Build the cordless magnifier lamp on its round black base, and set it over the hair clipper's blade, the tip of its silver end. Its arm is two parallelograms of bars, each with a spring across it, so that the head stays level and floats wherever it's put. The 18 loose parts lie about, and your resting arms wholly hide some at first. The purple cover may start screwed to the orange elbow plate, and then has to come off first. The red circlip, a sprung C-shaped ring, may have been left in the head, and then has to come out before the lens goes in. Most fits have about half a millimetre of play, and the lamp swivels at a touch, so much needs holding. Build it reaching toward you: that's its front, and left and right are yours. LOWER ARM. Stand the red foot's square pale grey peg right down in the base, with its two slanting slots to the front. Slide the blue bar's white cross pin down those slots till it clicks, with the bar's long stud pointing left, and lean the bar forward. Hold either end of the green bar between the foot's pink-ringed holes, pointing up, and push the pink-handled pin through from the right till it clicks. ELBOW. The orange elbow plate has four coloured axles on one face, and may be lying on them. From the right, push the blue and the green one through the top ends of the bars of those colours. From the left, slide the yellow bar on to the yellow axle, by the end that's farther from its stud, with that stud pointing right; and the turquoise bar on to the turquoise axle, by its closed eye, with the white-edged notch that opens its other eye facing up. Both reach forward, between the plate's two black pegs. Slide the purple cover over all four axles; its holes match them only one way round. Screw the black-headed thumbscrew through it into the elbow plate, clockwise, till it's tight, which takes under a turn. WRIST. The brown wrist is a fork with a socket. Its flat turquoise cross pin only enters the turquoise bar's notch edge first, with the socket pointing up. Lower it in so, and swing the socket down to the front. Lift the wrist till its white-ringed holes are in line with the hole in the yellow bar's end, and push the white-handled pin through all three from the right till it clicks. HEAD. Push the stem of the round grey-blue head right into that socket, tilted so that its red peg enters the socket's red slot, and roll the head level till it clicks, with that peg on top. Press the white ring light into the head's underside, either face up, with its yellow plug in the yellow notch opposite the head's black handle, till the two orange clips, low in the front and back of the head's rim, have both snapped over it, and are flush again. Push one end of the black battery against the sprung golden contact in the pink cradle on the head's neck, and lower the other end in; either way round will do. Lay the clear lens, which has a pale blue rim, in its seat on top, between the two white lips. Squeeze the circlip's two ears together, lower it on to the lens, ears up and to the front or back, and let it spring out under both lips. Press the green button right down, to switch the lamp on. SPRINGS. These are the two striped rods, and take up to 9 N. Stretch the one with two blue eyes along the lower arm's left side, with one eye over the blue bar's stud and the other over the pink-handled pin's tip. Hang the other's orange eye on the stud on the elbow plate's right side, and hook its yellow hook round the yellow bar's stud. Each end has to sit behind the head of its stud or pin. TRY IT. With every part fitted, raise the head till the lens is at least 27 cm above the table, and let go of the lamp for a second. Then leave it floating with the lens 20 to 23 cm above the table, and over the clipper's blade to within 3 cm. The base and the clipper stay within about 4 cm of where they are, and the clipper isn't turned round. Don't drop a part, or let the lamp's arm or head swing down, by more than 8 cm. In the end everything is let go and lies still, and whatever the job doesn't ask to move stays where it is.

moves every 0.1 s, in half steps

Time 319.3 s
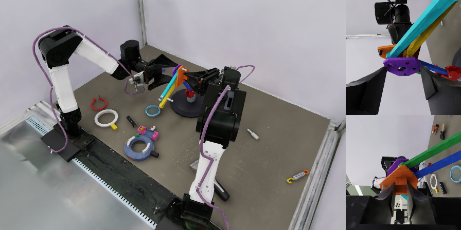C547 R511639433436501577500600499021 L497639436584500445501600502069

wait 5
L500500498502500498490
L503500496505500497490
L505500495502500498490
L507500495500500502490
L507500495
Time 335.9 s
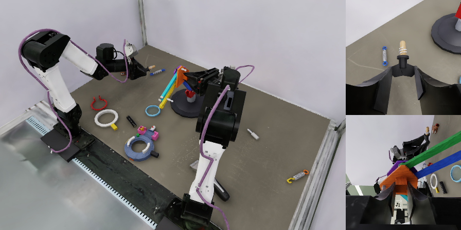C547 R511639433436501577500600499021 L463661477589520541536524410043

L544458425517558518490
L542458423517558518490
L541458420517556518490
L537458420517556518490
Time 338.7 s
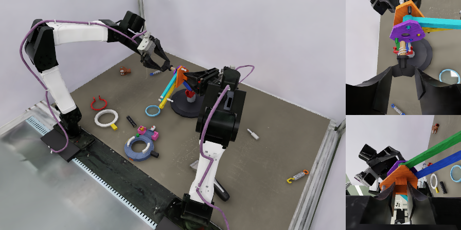C547 R511639433436501577500600499021 L489634446586540469450553431043

L496502491
L499498494
L501498496
L501496496
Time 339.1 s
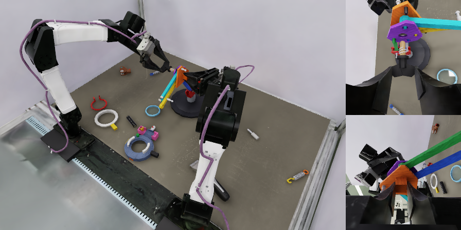C547 R511639433436501577500600499021 L488634445585541467449552431043

hold
hold
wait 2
L505498497
L508496491
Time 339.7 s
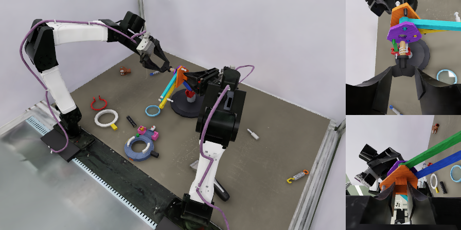C547 R511639433436501577500600499021 L488634445585540467449552432043

L508496489
L507496493
L504496501
L503496505
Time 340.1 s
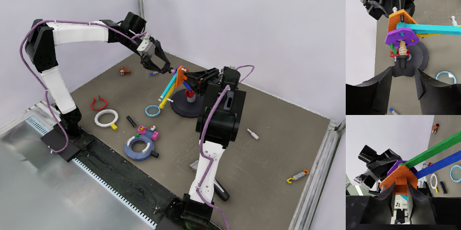C547 R511639433436501577500600499021 L489634443585540465447552433043

L503496507
L503496507
L501496506
L501498504
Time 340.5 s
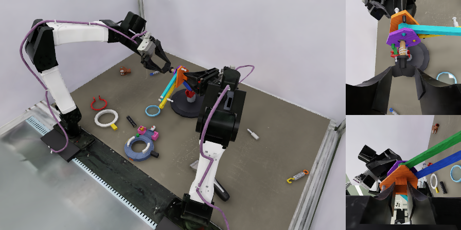C547 R511639433436501577500600499021 L490633443585539465448552432043

L499500504
hold
hold
hold
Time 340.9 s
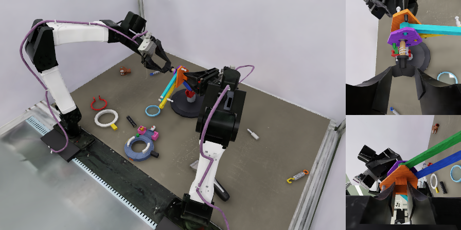C547 R511639433436501577500600499021 L490633444586540467449552432043

hold
hold
hold
hold
hold
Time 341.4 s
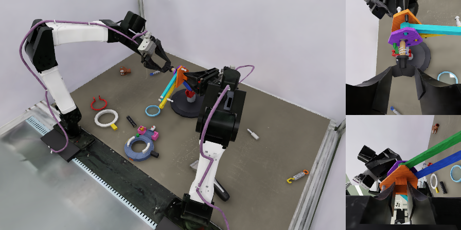C547 R511639433436501577500600499021 L490633444586540467449553432043

L498504498
L498504500
L498504500
hold
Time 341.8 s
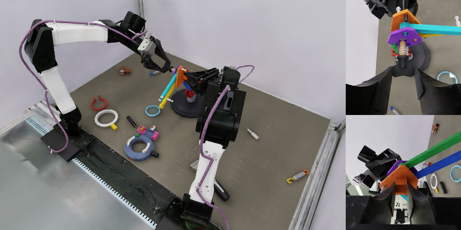C547 R511639433436501577500600499021 L490633444586540467449553432043

hold
L500504498
L501504496
L503504495
L505500495
L509498494
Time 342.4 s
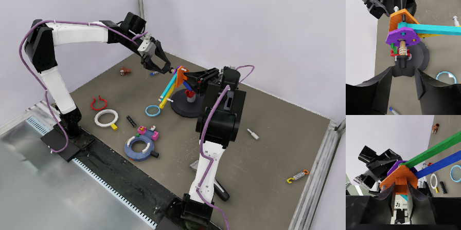C547 R511639433436501577500600499021 L490634443585540467449552432043

L509498494
L511498494
L511498494
L513498497
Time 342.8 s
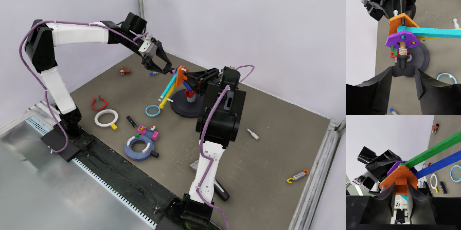C547 R511639433436501577500600499021 L491633442585540467449553432043

L513500495
L513500495
L513500495
L511502496
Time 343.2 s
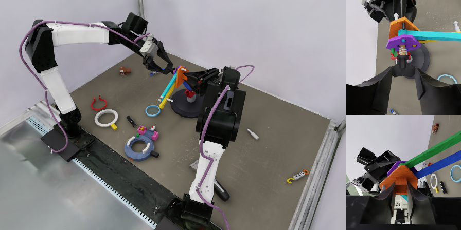C547 R511639433436501577500600499021 L492633441585540467449553432043

L509502498
L508502500
L506502499
L506502499
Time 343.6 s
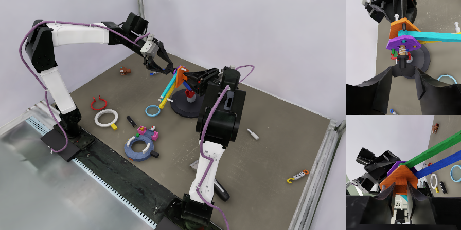C547 R511639433436501577500600499021 L492633441586540467449553432043

L506502499
L506502499
L504504499
L504504501
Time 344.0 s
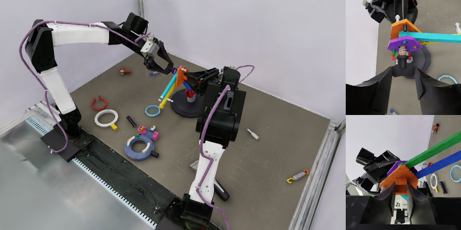C547 R511639433436501577500600499021 L493633441586540468450553432043

L502504500
L502504500
hold
hold
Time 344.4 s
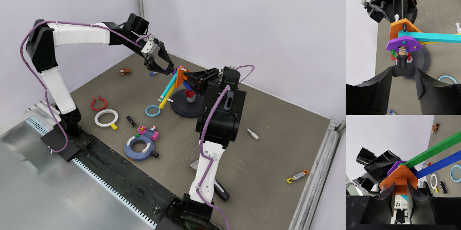C547 R511639433436501577500600499021 L493634441586540467449552432043

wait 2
L502498498
L507496495
L509498494
L512498492
L512498492
L512498490
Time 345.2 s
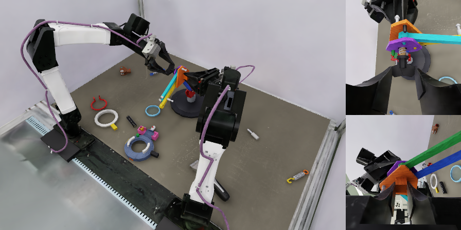C547 R511639433436501577500600499021 L494634441586540467450553432043

L515496485498502498490
L516494481
L516494481498504498490
L511496484
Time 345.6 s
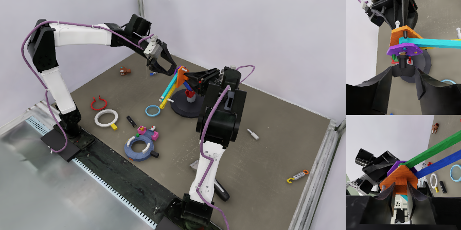C547 R511639433436501576500600499021 L496633439586539467449553432043

L506498493
L503498495
L501498494
L501498494
L501498494
L501498496
L501498496
L501498496
L501498496
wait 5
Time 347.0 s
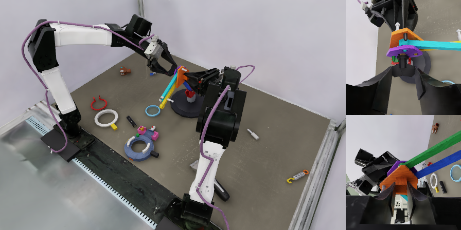C547 R511639433436501577500600499021 L496633439586539467450553432043

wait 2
L501498494510502490490
L504500493522502480490
L502500492534502472490
L500500490541502468490
L502500492546502466490
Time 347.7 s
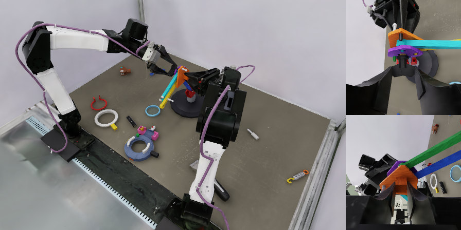C547 R511639433436501577500600499021 L496634438590534472456566439043

L502500492546504464490
L502500492548504465490
L502500492548504465490
L501500494548502465490
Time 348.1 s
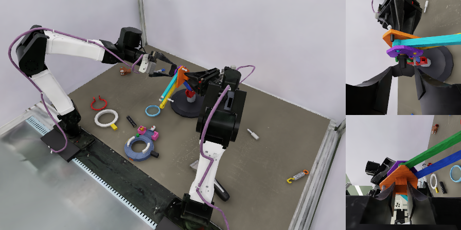C547 R511639433436501577500600499021 L496635437594525478467582454043

L501502494550502465490
L501500494538502473490
L499500496526502483490
R496500499 L499500496514502491490
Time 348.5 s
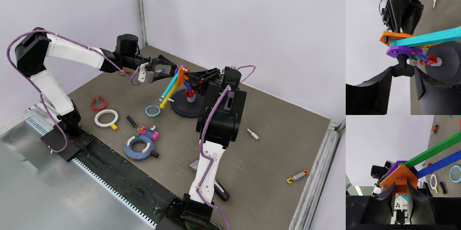C547 R512639433436501577500600499021 L496636437597518481476591466044

R496500499 L499500494511502494490
R496500499 L499500494509502494490
L499500494509502494490
R496500499 L497500493507502495490
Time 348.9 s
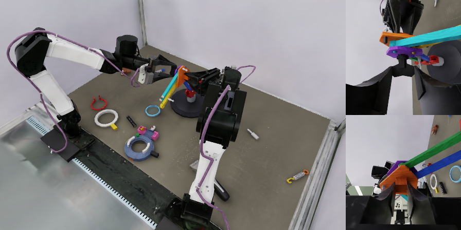C547 R512639433437501577500600499021 L496636437597517482478593469044

L499500496
R496500499 L499500496
L499500496
L499500496
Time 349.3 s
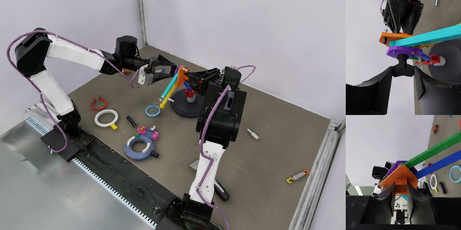C547 R512639433437501577500600499021 L496637437597516482479593471044

L499500496
L499500496
L499500496498502500520
L499500496498500500520
L499500496498500500519
R506500501 L495498513
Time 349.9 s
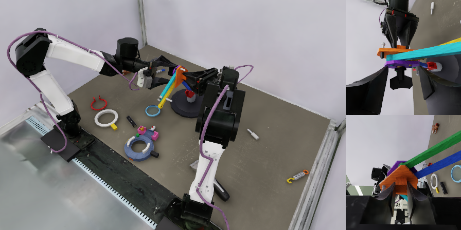C547 R510640434436501577500600499021 L497637432596516475477593472062

R511500498 L491496533500488500500
R511500498 L493496533500488500500
R511500498 L494496527500488500500
R509500498 L496498522500490500500
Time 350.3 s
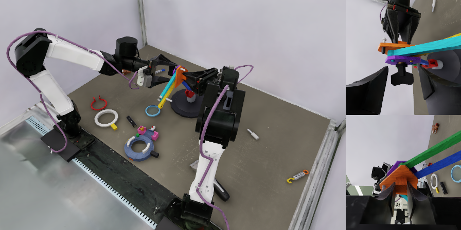C547 R510640434436501577500600499021 L496637434596516478478593471062

R507500497 L500498512500494500500
R504500499 L500498508
hold
hold
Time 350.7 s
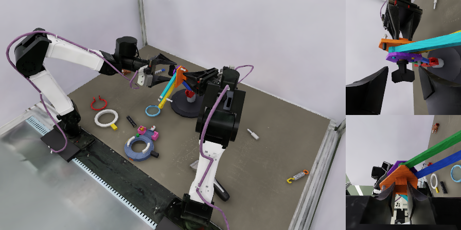C547 R510640433436501577500600499021 L496637435597516480478593471062

hold
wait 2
L483498503
L466494507
L453488509496502501500
